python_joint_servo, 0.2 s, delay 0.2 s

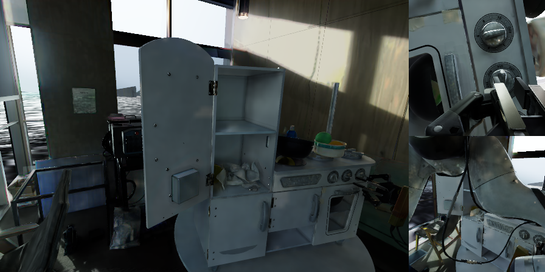R joints -33 23 -35 -134 116 87 -51, 440 -420 398, 100 4 4, -3 -20 98, 23. Camera 56 496 746, 87 -45 -22, -45 -89 3
arm.servo_j([-0.574, 0.397, -0.613, -2.347, 2.025, 1.513, -0.896])
arm.gripper.move(0.023)

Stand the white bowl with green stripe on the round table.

arm.servo_j([-0.556, 0.272, -0.697, -2.203, 1.622, 1.512, -1.079])
arm.gripper.move(0.024)
